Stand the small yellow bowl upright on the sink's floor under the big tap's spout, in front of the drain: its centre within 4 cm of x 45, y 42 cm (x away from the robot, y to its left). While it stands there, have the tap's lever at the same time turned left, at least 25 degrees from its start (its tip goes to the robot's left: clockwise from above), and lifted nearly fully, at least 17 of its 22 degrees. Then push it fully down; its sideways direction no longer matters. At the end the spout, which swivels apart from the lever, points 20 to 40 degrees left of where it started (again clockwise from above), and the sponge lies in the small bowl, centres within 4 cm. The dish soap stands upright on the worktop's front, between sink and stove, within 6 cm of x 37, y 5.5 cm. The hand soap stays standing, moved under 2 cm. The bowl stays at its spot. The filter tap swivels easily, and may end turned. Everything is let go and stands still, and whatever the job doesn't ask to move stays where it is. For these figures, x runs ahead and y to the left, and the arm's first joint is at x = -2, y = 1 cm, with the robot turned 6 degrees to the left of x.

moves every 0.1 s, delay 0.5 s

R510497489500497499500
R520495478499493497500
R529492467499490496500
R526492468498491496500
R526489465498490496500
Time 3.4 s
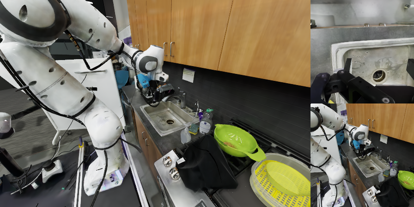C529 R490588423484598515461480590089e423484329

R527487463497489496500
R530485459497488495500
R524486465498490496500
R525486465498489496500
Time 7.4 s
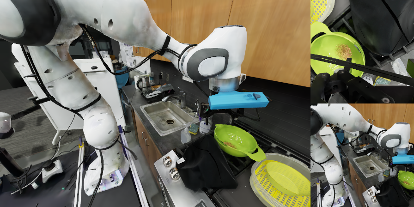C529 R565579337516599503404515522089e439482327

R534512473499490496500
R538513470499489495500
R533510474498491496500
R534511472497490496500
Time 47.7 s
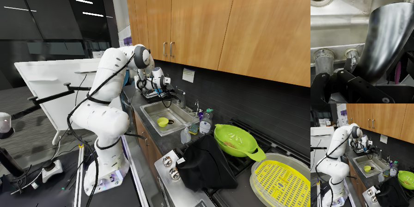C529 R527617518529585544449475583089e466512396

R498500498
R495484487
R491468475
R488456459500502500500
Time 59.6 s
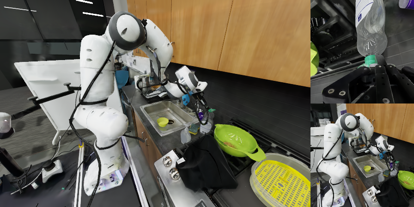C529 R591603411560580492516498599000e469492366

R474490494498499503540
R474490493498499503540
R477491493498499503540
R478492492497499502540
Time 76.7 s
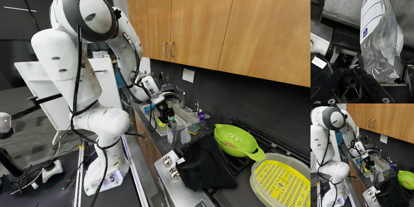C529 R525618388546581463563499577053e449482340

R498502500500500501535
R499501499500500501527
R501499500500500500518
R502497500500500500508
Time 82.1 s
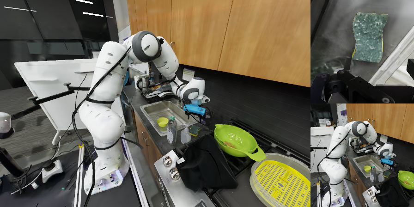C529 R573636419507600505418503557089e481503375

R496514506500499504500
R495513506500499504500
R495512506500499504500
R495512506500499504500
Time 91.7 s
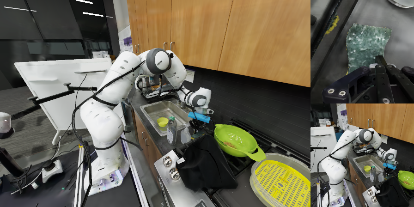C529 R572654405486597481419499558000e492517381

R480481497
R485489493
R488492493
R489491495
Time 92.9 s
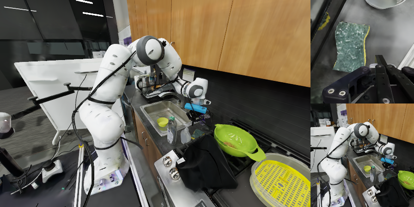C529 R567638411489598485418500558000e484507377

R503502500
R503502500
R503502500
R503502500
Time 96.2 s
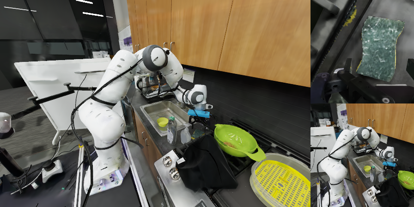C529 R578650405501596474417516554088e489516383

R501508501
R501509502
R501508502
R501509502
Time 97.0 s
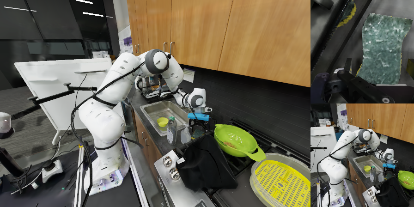C529 R579656404502596472417517554089e491520385

R500502503
R500502503
R500502503
R499502502
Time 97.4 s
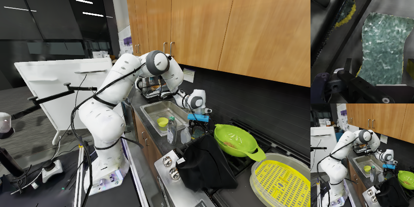C529 R579658404502596472417518553089e491521385

hold
hold
hold
hold
hold
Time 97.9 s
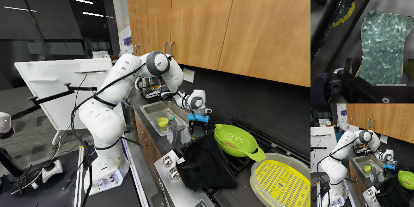C529 R579658404503596472418518554089e491521385

hold
hold
hold
R500499500500500500482
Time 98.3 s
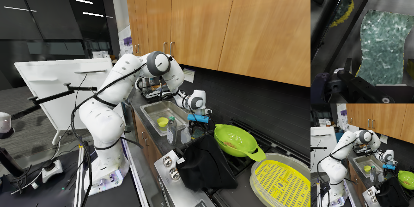C529 R579659404502596473418517555089e492521385

R500500500500500500482
R500500500500500500460
R499501499500500501460
R498502498500500501460
R498503498500500501460
R498504497500500501460
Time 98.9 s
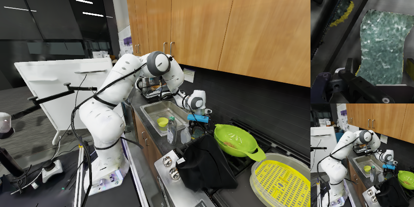C529 R579659405502596473418517555081e492521385

R498504497500500501460
R498504497500500501460
R498504497
R498504497
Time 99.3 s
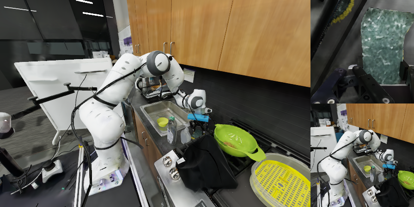C529 R579658405503596474418517555056e492521385

R498504497
R498504497
R498504497
R498504497
R498504497
R498504497
R498504497
R498504497
R498504497
R498504497
R497495497
R496485497
R494476498
R490467500
R480457503503501503490
R470450506505501504490
R461447508506502506490
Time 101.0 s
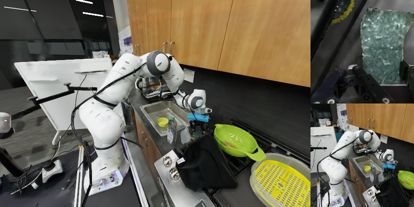C529 R580658405503596474418517555056e492521385

R456447509507502507490
R463460506506501506490
R472474503505501504490
R480486500503501503490
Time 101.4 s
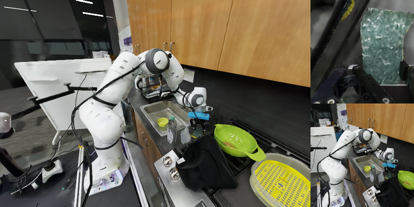C529 R579652406503597475418517555056e490517383

R484493499502501503490
R488495501502501503490
R490494502502501502490
R492493503503501502490
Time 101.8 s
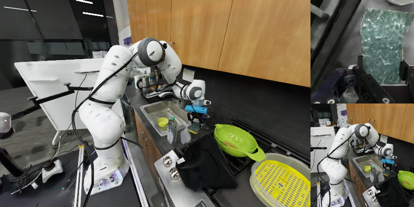C529 R572640408500598479418512556056e485508378

R493493502
R495494501
R497497500
hold
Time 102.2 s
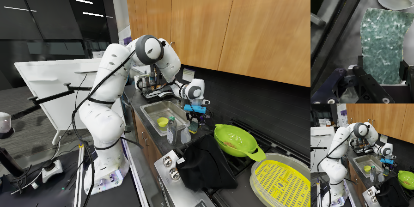C529 R570639408499598479418511556056e483506377

R501502500
R502502500
R502502500
R502502500
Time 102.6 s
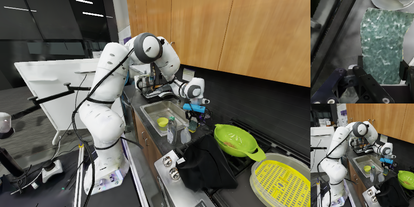C529 R568637408497598481419509558056e482504375

R502502500
R502502500
R502502500
R502502500
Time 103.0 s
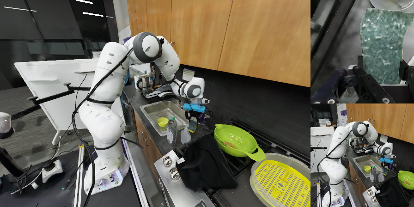C529 R567637408497598482418508557056e482504375

R502502500
R502502500
R502502500
R503501500
R503500501
R503500501
R503500501
R503500501
R502500501
R502500501
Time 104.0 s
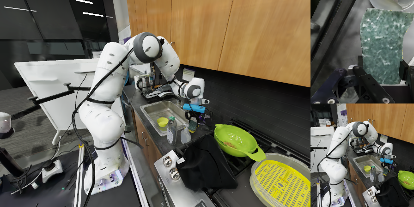C529 R567637408496598482418508557056e482504375

hold
hold
hold
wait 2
R491498512501499499490
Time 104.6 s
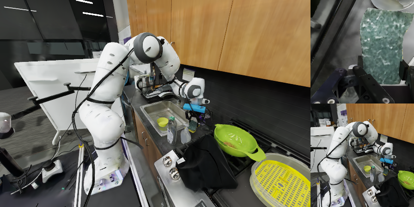C529 R568637408497598482418508557056e482504375

R482496524502498499490
R473494535503497498490
R475493530503498498490
R472491530504499497490
R470490529504500497490
R466489532505499497490
R470490523504500497490
R468492524505500497490
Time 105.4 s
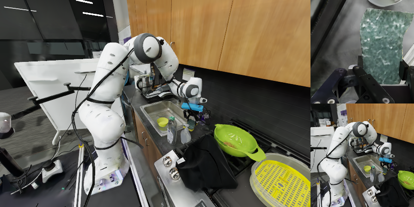C529 R565638414497598483416507554055e481504377

R467494526505499497490
R464495530506499496490
R469495522505499497490
R468497523505499497490
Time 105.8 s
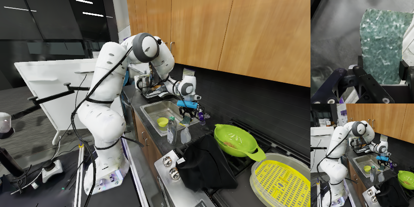C529 R559637425500599486415507552055e478503378

R468499525506498496490
R465500530507498496490
R470499522505499497490
R469501522506498497490
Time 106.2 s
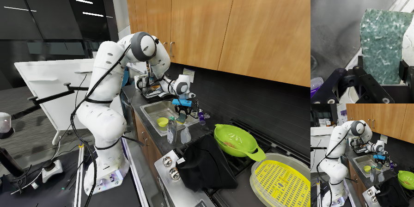C529 R552636435502599490413507549055e476502379

R470503524507497496490
R467506529508497495490
R472505521506498496490
R471508523505498496490
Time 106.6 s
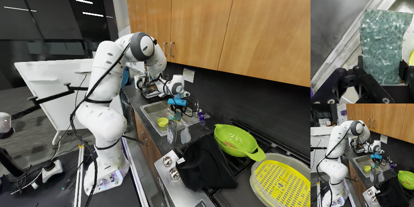C529 R545638444505600496411507546055e473502380

R472510526506497496490
R471513531507496496490
R476512523505497497490
R477515523505497497490
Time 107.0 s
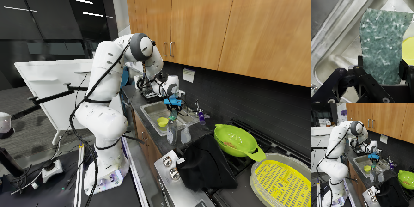C529 R538639453508600502409507542055e471502382

R478518525505497496490
R476521531506497495490e493515520
R480517524504498496490
R482521526503498497490
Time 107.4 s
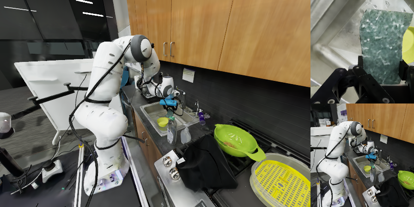C529 R531642462511599509408507538055e470503385

R487524528503499497490
R489529532504499497490
R492524526503500497490
R492530525502500497490
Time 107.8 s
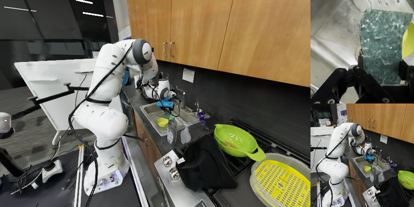C529 R525647470513598515406507535055e469507389

R493532525502500497490
R493534525502500497490
R496525519502500498490
R498524515
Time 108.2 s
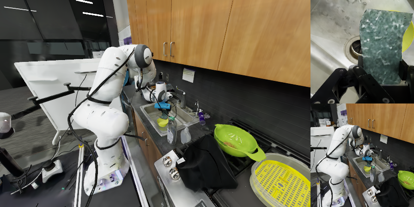C529 R520653477514597518406508532055e469512394

R500521511
R499520510
R498515508
R497513507
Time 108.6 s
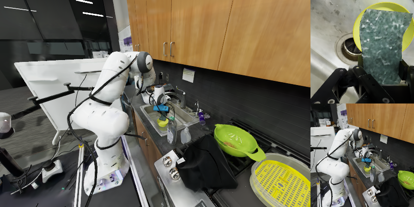C529 R517662483514597519405508531055e469519400

R496512506
R496511505
R496510505
R496510505
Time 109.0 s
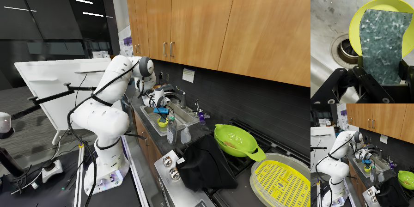C529 R518669485515597519405508531055e470525404

R496510505
R496509505
R496506504
R496504504
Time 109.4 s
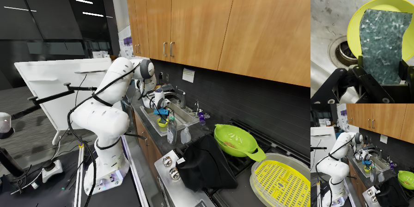C529 R518673486515597519405508531055e471528405

R496501504
R496500504
R495499504
R495500503
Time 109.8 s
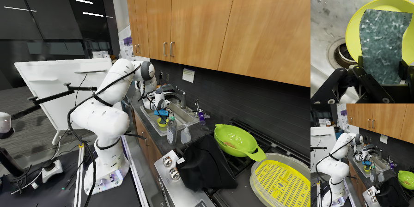C529 R518676486515597519405508531055e471531406

R496500502
R497500500
hold
R501500498
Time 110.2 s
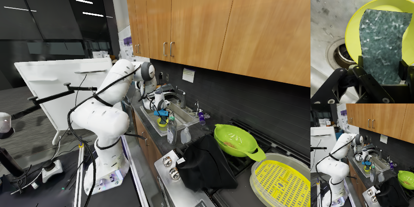C529 R518676486515597520405508531055e471531406

R502499497
R501499498
hold
hold
